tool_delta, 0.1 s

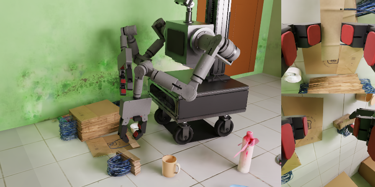R -99 646 1821, 7 81 -58, 38 -56 -73, 106. L -55 842 1509, -12 98 14, -91 -5 -42, 19. Camera 994, 0 34 94, 100 0 0

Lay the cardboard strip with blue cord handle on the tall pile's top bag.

R500500500500500500500 L478479511505491515491
